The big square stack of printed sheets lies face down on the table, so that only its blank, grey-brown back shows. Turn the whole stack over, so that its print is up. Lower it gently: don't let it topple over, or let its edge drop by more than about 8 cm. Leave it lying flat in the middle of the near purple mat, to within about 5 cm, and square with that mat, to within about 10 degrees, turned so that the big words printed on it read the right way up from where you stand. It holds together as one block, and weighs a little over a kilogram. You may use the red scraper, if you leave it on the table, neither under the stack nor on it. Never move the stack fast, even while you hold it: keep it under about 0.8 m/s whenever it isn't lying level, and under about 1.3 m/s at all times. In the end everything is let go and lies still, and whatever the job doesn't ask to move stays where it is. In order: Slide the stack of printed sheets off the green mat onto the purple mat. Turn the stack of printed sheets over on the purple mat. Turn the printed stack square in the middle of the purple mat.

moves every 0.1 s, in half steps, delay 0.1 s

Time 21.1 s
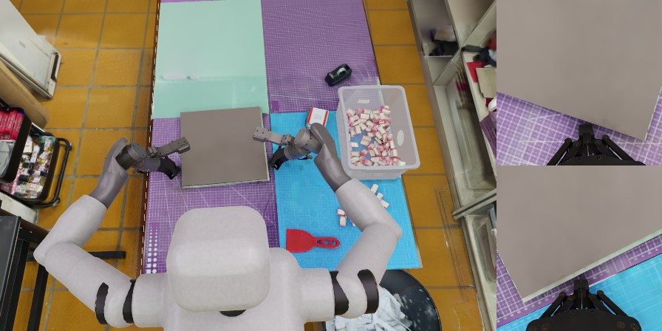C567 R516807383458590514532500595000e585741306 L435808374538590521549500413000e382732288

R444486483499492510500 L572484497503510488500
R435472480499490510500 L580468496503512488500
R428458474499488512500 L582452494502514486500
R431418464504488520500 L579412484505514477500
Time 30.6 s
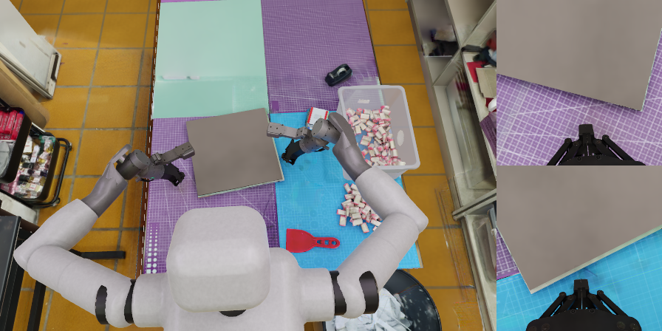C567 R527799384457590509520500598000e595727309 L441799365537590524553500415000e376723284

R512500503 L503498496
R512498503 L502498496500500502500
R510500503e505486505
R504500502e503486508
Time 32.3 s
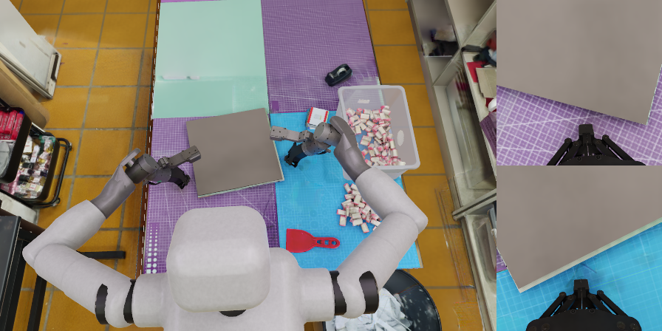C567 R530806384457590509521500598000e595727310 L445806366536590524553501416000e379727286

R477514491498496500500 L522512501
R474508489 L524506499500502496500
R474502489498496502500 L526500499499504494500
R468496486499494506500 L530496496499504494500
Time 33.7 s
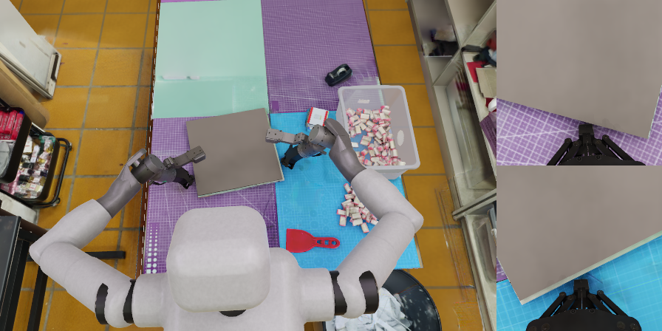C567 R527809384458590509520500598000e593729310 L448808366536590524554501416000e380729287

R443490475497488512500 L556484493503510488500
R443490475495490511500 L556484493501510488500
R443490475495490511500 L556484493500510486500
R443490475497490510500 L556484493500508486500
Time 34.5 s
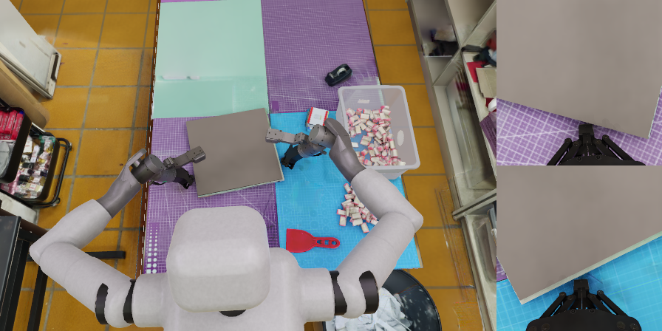C567 R527808384458590509520500598000e593728310 L448808366536590524554501416000e380729287

R443490475497490510500 L556484493501508488500
R443472475497490512500 L554468494502510486500
R443454475499490512500 L552450496502510486500
R440418467502492520500 L547412490506510481500
R435388462503494528500 L543384489509510475500
R434376452508494533500 L537370486513514470500
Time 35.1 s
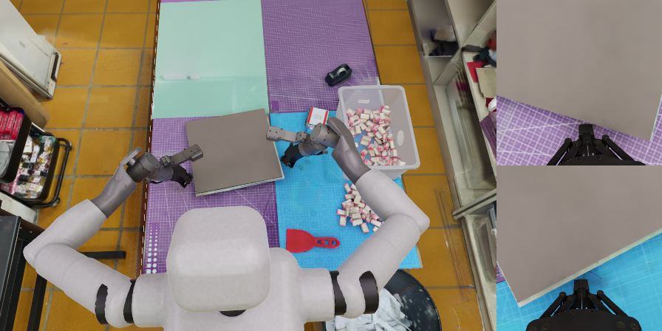C567 R526800382455589511521499598000e597726307 L447800365538589525553501415000e378726285

R433372446510494535500 L534366484516514468500
R434370439512496535500 L534364482520514465500
R436370437516496536500 L533368476522518463500
R438374435516492536500e533500438 L531372474521518461500
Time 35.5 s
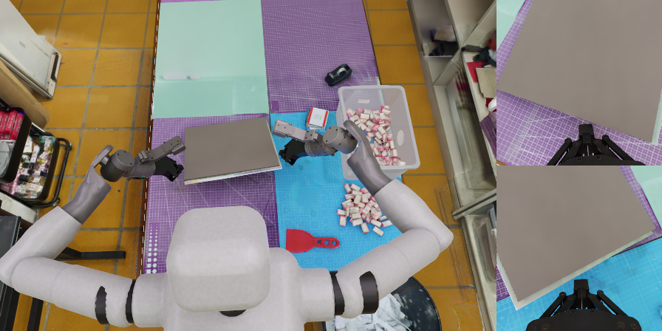C567 R523777378441578523527492596000e607722297 L443777365552579533551503414000e370716274

R440376439516490536500e527500440 L529376472521518459500
R445390446514490529500 L531390474520516465500
R452402451510490519500 L533404472515514472500
R457418463502488514500 L537420475504512481500
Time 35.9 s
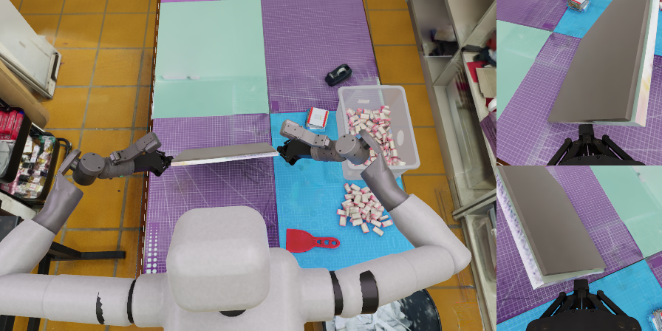C567 R520757372431565532531486594000e613720288 L441757363567562541548505412000e366705264

R460432471493488509500 L538430481496512486500
R463448490479490507500 L540446495482512488500
R460462503468490506500 L536460512470510487500
R459476529470490504500 L535470540470508485500
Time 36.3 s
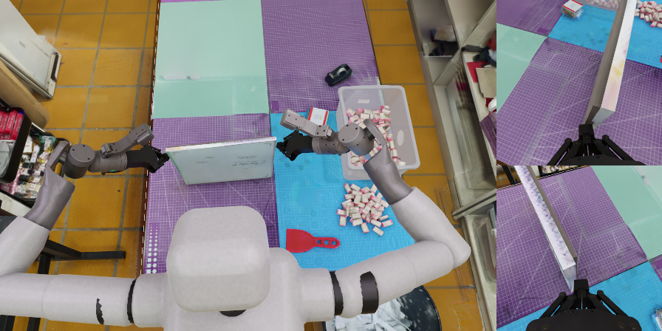C567 R519749371431568524530497595000e611718292 L440750362569564533547494412000e366705266

R457482545472490503500 L533474558474508485500e539560610
R459482527485490506500 L539476538486510488500e529536573
R459484527495490507500 L541478537499508488500
R454492536495490507500 L536488548499510490500
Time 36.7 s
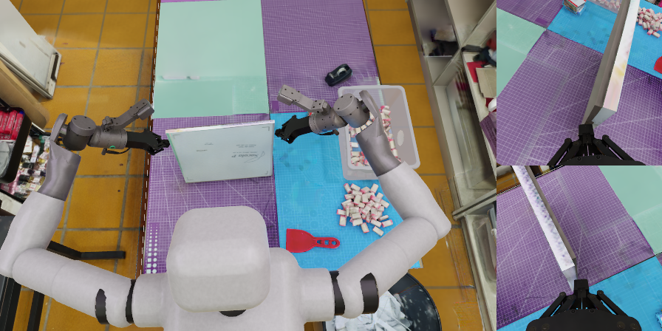C567 R518749382432572513531512594000e603718307 L439750373570567524548480415000e372714282

R451492548495490507500 L537492558497510490500
R455486526497490508500e469480542 L541482535501510488500
R451486526503490510500e472482534 L543482535507510489500
R450490538505490509500 L542490547509510491500e528494547
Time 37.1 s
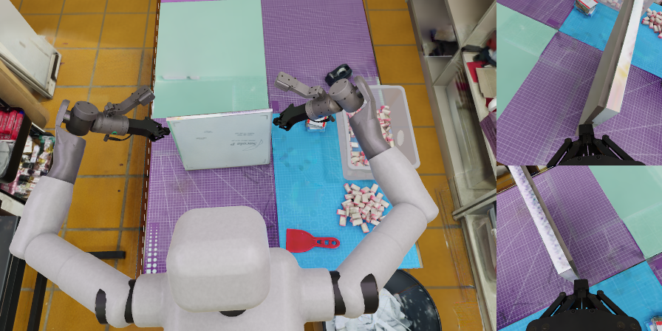C567 R516752393433573512532513594000e597715315 L437752385570567524549479415000e377715292

R447494549507490509500 L541494559509510491500e533492554
R445488525505488509500 L541492537507510491500
R443490525509490509500 L543494537511510495500
R440494537515490510500 L542500551518508496500
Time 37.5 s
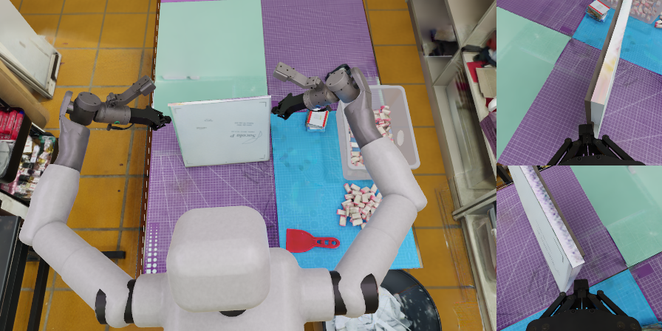C567 R516755405432572517532509594000e590714320 L437754396570566528549484414000e381715299

R439498546518490512500 L546502561520508496500
R442494523511490511500 L549496538513510494500
R440496523505492509500 L551498536507508495500
R438504536503492508500e436486538 L550506550506506497500
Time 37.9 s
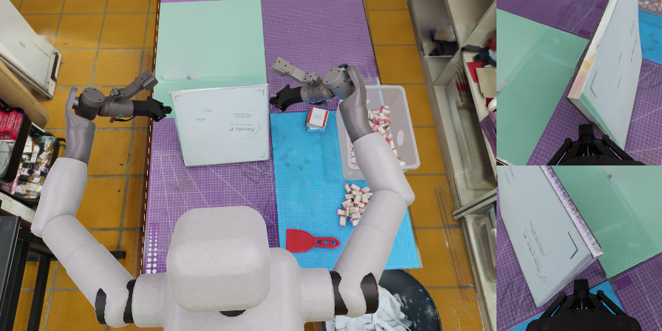C567 R514758416432569524534500594000e584715324 L435758407567565535551493414000e386716304

R435506542503494508500e422480542 L551508556506506497500
R428520505501492508500 L547520519504508498500e525498523
R422532469499490510500 L540532483502508498500e497508494
R417542448497488510500 L534546464500510500500
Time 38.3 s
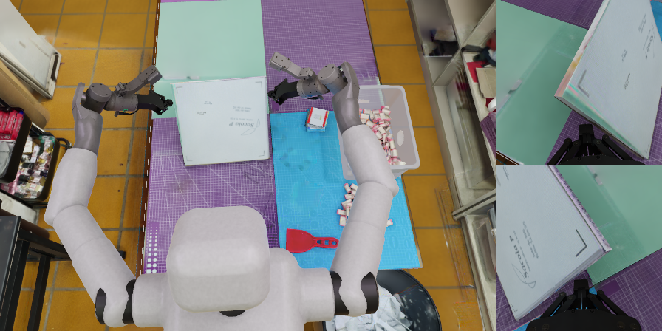C567 R513764425433569528537498593000e576714328 L433764416563567540554498416000e391715310

R421552427495486505500 L538554449496514500500
R424544425494484501500 L544546444496516500500
R424538423494484501500 L544540444498516500500
R430518438497484504500 L549522458500516496500
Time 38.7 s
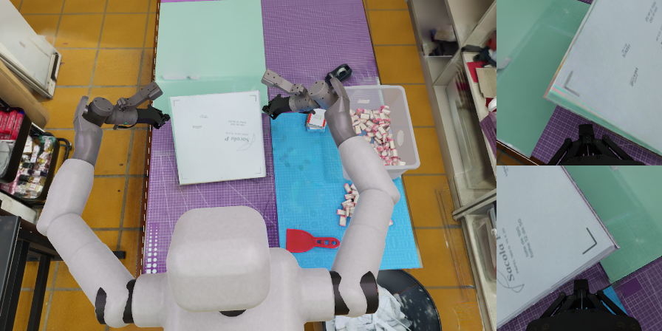C567 R509776417436572526537499593000e578720325 L429776408558572537554500416000e387718304

R432518434497484504500 L551520454500516496500
R431522428496484502500 L548524446500516498500
R427532416496484500500 L545534436498516498500
R432516434496486502500 L551518454500516496500
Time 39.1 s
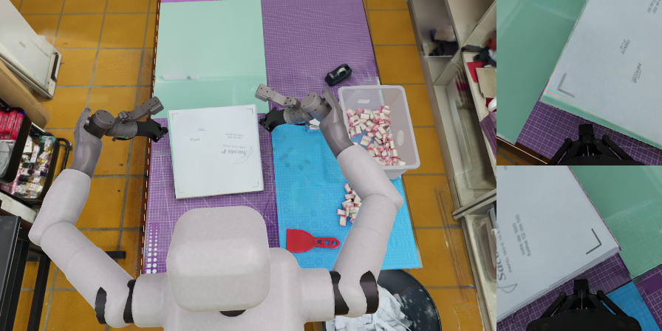C567 R506785409439576523535499594000e581724322 L426785400555576534552501415000e383720299

R433514432497484504500 L551516454499516494500
R435518425497486504500 L550520448499514494500
R431526414494486503500 L549530438496514497500
R435512429497486504500 L553516451497514494500
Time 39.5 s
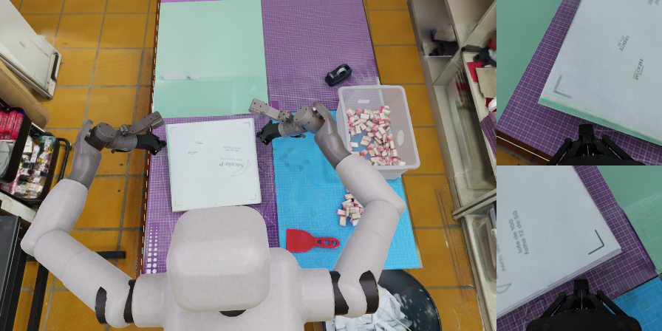C567 R504793400443579521534499594000e583728318 L424793391552579531550501413000e379721293

R436504437497486506500e492526487 L554508461499512492500
R438502441497486506500e492526487 L554504463501512492500
R434500439497488508500 L554504463499512492500
R435496445497488508500 L555500471499512490500
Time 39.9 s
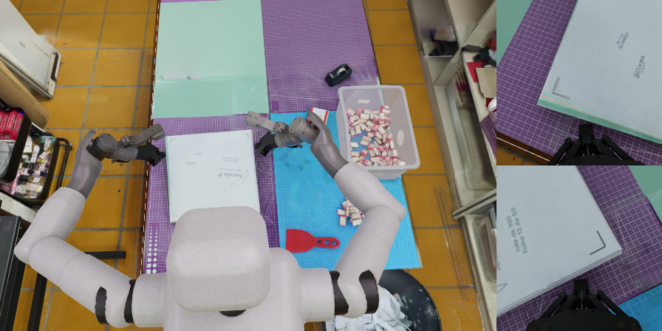C567 R503798393446582519532499595000e584731315 L423799383550582529549501413000e377721289

R438492451497488510500 L558496477501512490500
R440488457497488510500 L558492479501510490500
R440486457497488510500 L560490481501512490500
R441486459497488510500 L560490483501512488500
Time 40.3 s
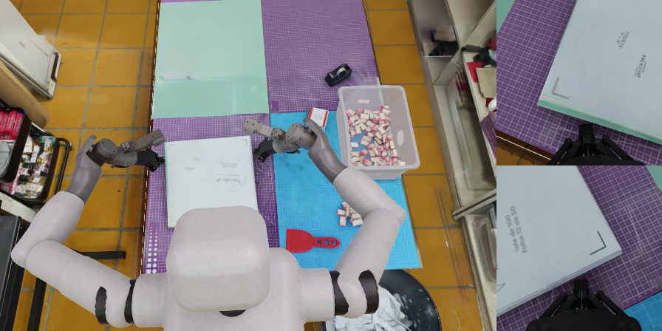C567 R502801389447583518532500595000e585733314 L422801380549583528548501413000e376721286

R443486461497488510500 L558490483501510488500
R443486461499488510500 L559488485503510488500
R443484463499488510500 L561488485503510488500
R444482467497490510500 L561486489501512488500
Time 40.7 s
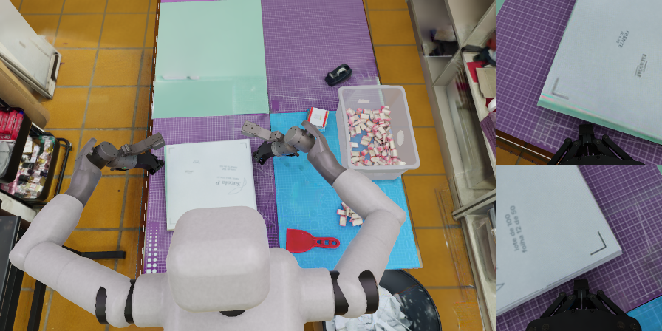C567 R501803387447583518531499595000e585733313 L421803378548583528548501412000e375721285

R444478470497490510500 L562482493501512488500
R444478472499490512500 L562480497503510488500
R443476475499490512500 L562480499503510488500
R442476473499488512500 L562480497502510486500
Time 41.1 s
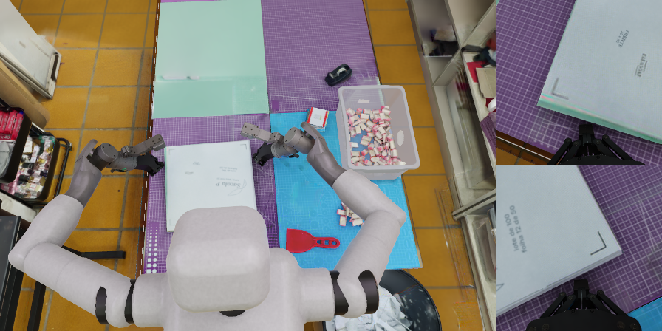C567 R501803386448584518532500595000e585734313 L421803377548584527548501412000e375720285

R442476473499488512500 L562478497502510486500
R443476475499488512500 L562478497502510486500
R443476475499488512500 L562478497503510488500
R442476473499488512500 L562478497503510488500
R442476473497490512500 L562478499502510486500
R445476474497490512500 L562480499502510486500
R445476474499488512500 L562480499502510486500
R444480483499486510500 L554486479501504488500
R445486493499484510500 L541492459499498488500
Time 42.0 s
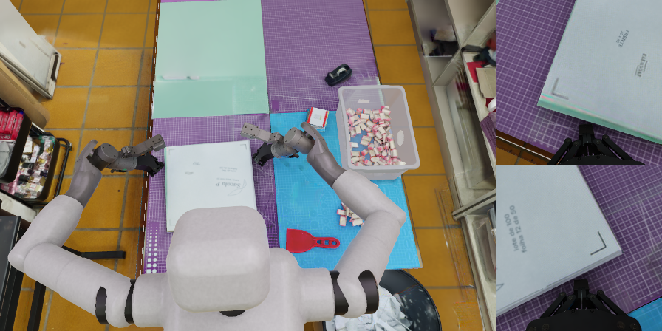C567 R501803386448583517531500595000e585734313 L421804376547584528549501413000e374720283

R439490499497482508500 L545492436499494488500
R440492503499482506500 L552492427499492490500
R438490503498478504500 L557490423499502492500
R433490496498474504500 L561488422501508492500
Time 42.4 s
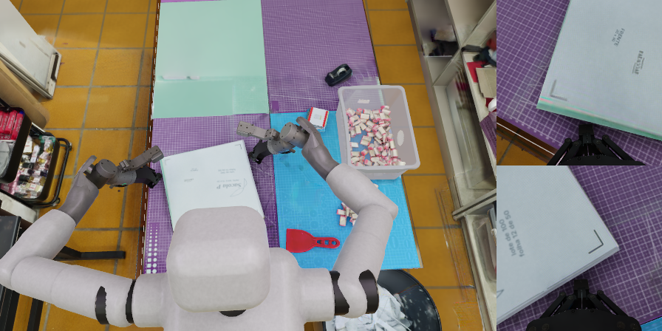C567 R497805388447584512523501597000e579732317 L420805365544584531557501418000e370717274

R441486493499480506500 L557484451503508490500
R438486487497478506500 L559484451501510490500
R434488484497472504500 L558484445503510492500
R438488483498478504500 L555484455503510492500
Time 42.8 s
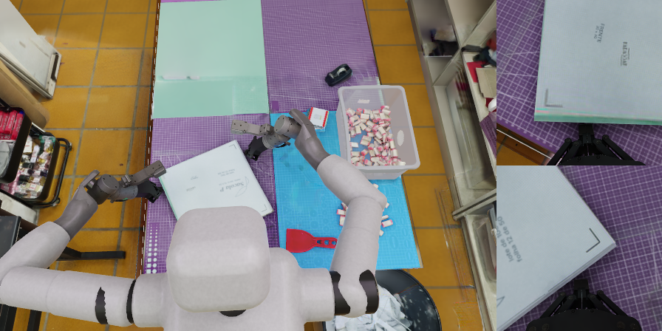C567 R493806390448585505512502599000e572730323 L422806353542586530556501417000e368712268

R439488481499480506500 L556484463503510492500
R441488477497480506500 L554484465503508492500
R441488477497482506500 L554484465503508490500
R443488477497482506500 L551482476505508489500
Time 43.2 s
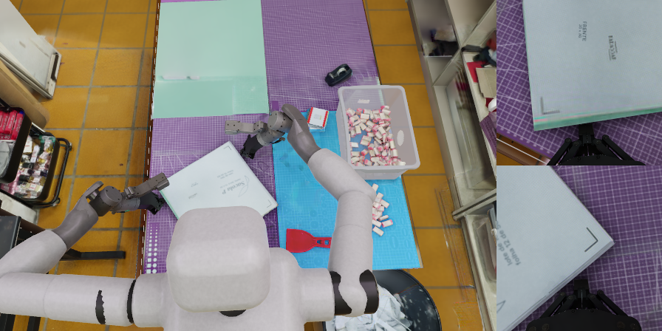C567 R490807391449586500503501600000e565728326 L425807343542587528554501416000e366708264

R445488474497484506500 L548482482505508491500
R449488474497486506500 L547482488505508491500
R450488474497486508500 L543482493505506491500
R450488472497488508500 L542482495505506491500
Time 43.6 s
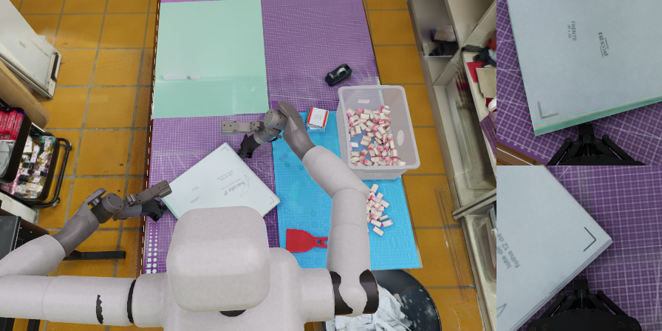C567 R488807391450586498498501600000e561727327 L427808338542587526552501415000e366706262

R450488472497488506500 L542482497505506491500
R450488474497488506500 L540482497507506491500
R450486474497486506500 L538480497507504491500
R454486473497488508500 L538480501505504491500
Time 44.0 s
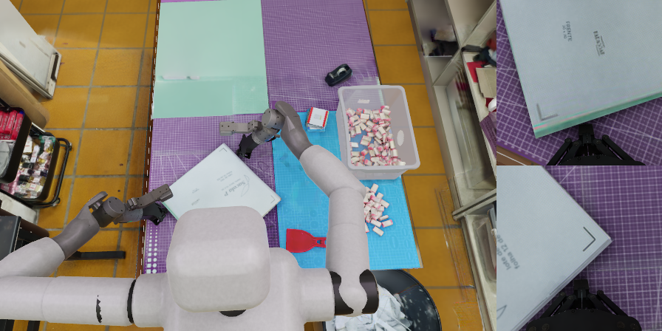C567 R486808391451587496495501600000e559727328 L428808335542587526552501414000e366705261

R456486473497490508500 L537480508505504489500
R458488473497492508500 L535480510505504489500
R458488473497492508500 L533480510505504491500
R458488473495492509500 L531480510507504491500
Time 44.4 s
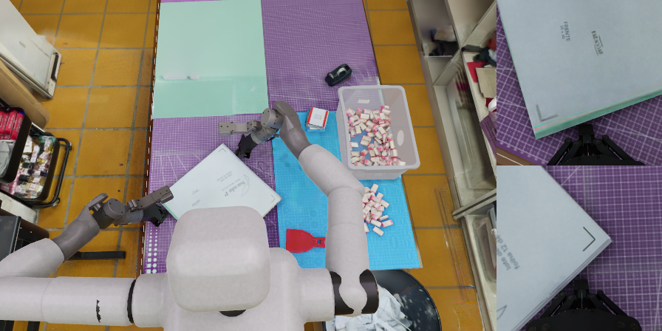C567 R486808391451587496494501600000e558726328 L428808334542587526552501414000e366705260

R458488473495492509500 L532480512507504491500
R458488473495492507500 L532482512505504491500
R461486475497492506500 L532482514505504491500
R461486475497492508500 L532480514507504491500
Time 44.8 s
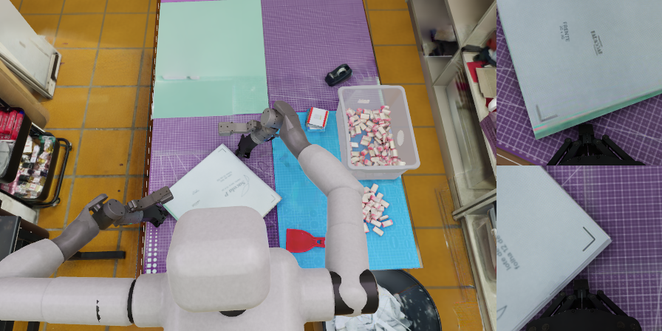C567 R486808391451587496494501600000e558726328 L428808334542587526551500414000e366705260

R461488475497492508500 L532480516507504491500
R461488475497492508500 L532480516507504491500
R461488475497492508500 L530480516507504491500
R461488475497492508500 L530480516507504491500
R481490492498498504500 L510490503502502496500
R503492508500502500500 L491500491498500500500
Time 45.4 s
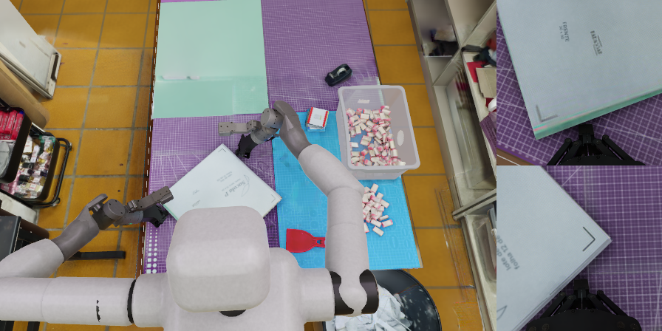C567 R486808391451587496493501600000e558726328 L428808334543587526551500414000e366704260

R513486521 L479494480
R524486531 L472492469
R524464499502506498500 L486470486498506502500
R519438459502510498500 L503448510498512502500
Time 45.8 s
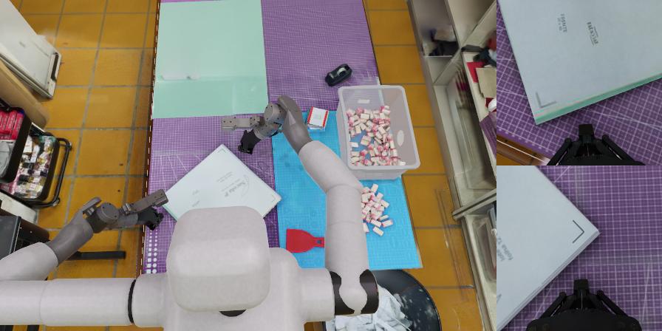C567 R489804394451587496495501600000e559724329 L425806330542587525550500414000e365701258

R516448434500508500500 L511450539502514502500
R516472430500506500500 L510466547502512502500
R514486434500506500500 L513476545500510500500
R516490434500506500500 L514482547500510500500
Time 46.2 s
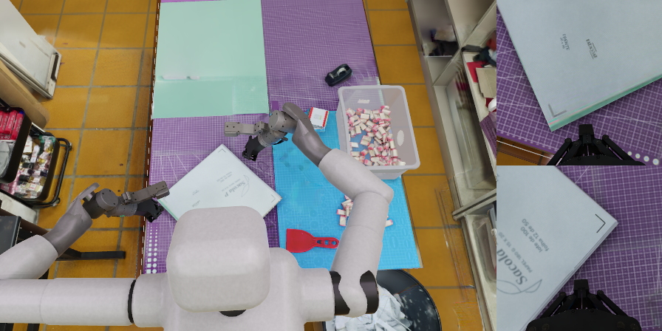C567 R493796382452588500502501600000e577725323 L427798336543588520542500409000e365702260

R518494429500506500500 L516486550500510500500
R516496434500506500500 L516488548502508500500
R516498434500508498500 L514492549502508502500
R518498429500508498500 L514496549500510502500
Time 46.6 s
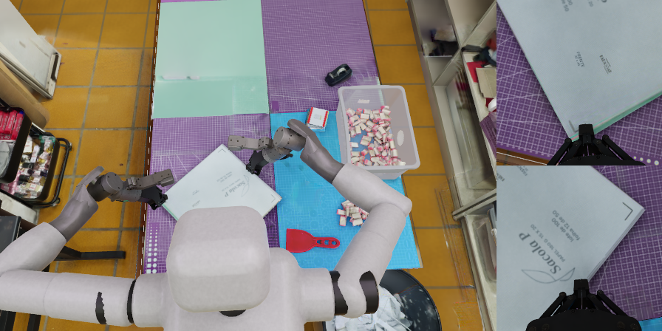C567 R496794369453588503508500600000e588727316 L430796345544588517535500406000e367709267

R516500432498506500500 L516494548500510500500
R518502433498508500500 L514496549500510500500
R520504429500508498500 L516500548498510500500
R518504431500506498500 L516500546500510500500
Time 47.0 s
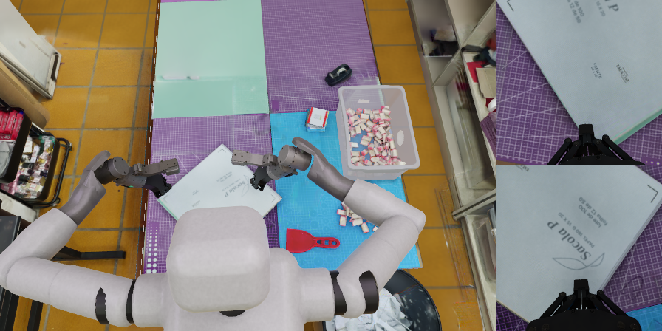C567 R500794356454589506514500599000e596729307 L433795354544589513528500404000e370715276

R518504431500508500500 L516502548500510500500
R520506429500508500500 L516504548498510502500e528526549
R518508429498506498500 L516504546500510502500
R518510431498508498500 L518504546500510500500
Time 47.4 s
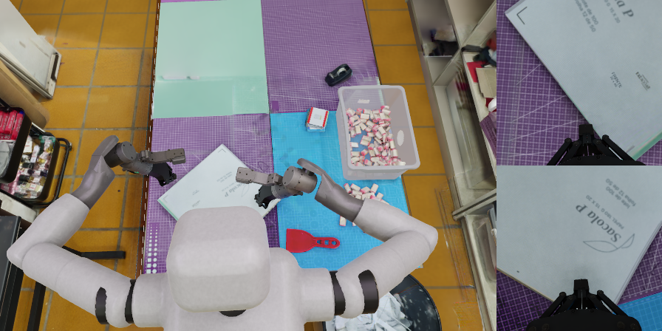C567 R504794343455589509519500598000e603730297 L436796363543590509520500402000e375719286

R518510433498508498500 L513506545500510500500
R516510436498508498500 L515506540500508500500
R509506459 L507504525
R508508465 L506506519498506500500
